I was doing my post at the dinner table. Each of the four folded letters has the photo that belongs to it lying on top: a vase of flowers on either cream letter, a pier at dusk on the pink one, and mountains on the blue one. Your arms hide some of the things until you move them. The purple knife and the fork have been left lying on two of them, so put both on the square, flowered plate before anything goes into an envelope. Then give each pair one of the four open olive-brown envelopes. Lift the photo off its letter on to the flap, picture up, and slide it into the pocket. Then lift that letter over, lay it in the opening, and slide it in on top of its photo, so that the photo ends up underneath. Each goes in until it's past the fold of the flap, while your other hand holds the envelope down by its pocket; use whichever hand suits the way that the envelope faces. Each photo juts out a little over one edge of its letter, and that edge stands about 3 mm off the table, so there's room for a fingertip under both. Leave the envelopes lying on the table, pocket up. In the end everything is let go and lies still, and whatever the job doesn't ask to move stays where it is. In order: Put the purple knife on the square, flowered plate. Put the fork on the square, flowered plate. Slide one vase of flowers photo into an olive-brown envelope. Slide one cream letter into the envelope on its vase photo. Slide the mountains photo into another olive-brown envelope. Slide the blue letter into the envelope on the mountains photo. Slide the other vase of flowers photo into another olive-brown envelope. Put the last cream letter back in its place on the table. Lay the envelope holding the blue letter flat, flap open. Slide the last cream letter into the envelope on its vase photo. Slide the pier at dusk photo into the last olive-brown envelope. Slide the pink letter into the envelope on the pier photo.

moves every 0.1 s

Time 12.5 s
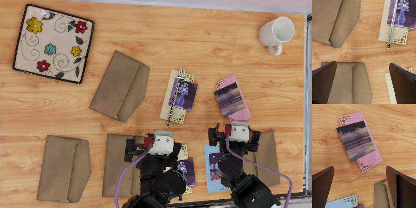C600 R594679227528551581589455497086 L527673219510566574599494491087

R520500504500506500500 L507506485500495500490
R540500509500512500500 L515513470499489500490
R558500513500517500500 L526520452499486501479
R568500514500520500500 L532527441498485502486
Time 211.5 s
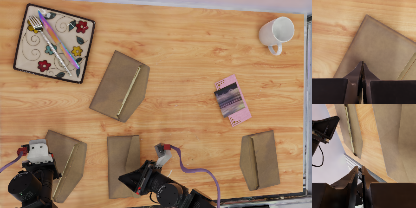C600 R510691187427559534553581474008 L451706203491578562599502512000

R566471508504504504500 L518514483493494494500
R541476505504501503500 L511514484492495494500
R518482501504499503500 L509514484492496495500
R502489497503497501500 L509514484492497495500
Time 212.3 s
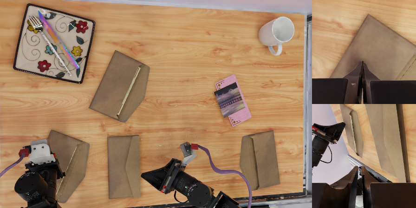C600 R524685190427555539549583475008 L452706203489578562599501517000

R499495497 L508513486493501496500
R499496497 L508513486493501496500
R500496498 L508513486493501496500
R500498499 L508512486493501496500
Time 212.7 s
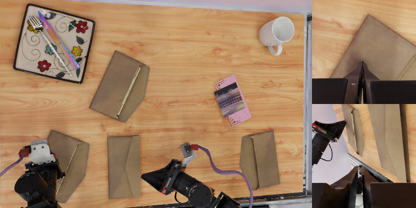C600 R524683189426554539549584477008 L452706203489578562598501517000

L508513486493501496500
L508513486493501496500
L508513486493501496500
L508513486493501496500
L508513486493501496500
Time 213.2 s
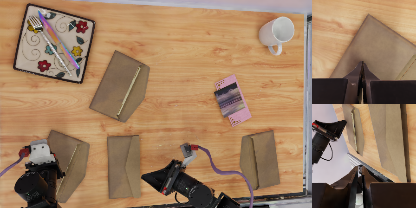C600 R524683189426554539549584477008 L452706203489578562598501517000

L508513486493501496500
L508513486493501496500
R527507499501498491500 L504506493497500498500
R555513498504495483500 L500500500500500500500
R580514500506495477500 L499481505508500503500
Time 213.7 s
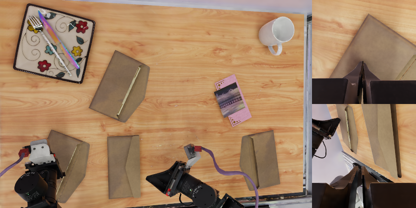C600 R531684188428559538556581480008 L452706203488578562598501518000

R593514505507495475500 L497463509515500505500
R593515505507495474500 L497452511519501507500
R592520502506494473500 L492442520523500508500
R592522499505493473500 L491451523520500508500
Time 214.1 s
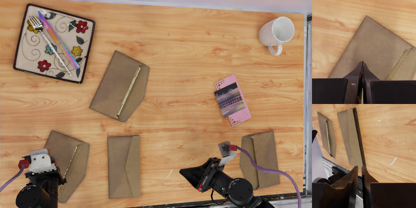C600 R557683192441568544571570488008 L454699201487572569598501518000

R592522498504492473500 L492466519514500506500
R591520498504492473500 L492474518511500505500
R589518498505491474500 L491475518511500505500
R588517497505491474500 L518476523508498496514
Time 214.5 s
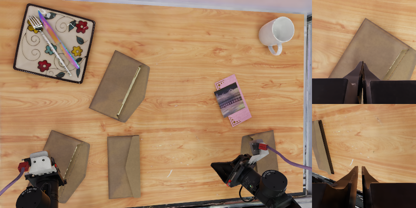C600 R584685196457575549585553494008 L454698202487571570598501517000

R587516498505490475500 L545478528504497486506
R586515499505490475500 L570477535502498480506
R585514501505490476500 L578477538500498477500
R584511503506490476500 L579478538499496476500
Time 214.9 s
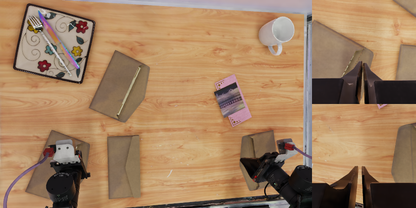C600 R612687198474580554595532498008 L478697207506576565598483511003

R583508505507490476500 L580478538499496475500
R583506508508491476492 L582477540499496474505
R584505511508491476492 L585477541499497473500
R576510513508493479500 L589476542500498472505
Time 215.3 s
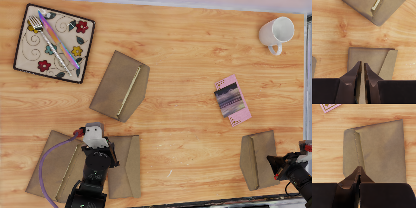C600 R637690198490581557599511501000 L502698213522580555593465514006

R569513517509495482500 L593474543500500470500
R544520516507496488500 L596472544501501468500
R524530511505497494500 L599470546501501467500
R507529504501497499500 L600469545501501466500
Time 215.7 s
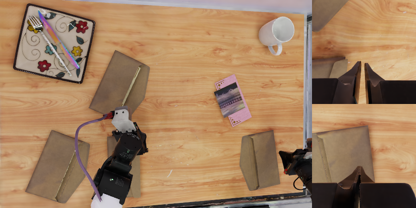C600 R650697200498580560600500504000 L528699219541579546583446518008

R502521501 L602468544501502466500
R503509504 L602467542501502466500
R503504504 L602466542501503466500
R503504502 L602465541501503466505
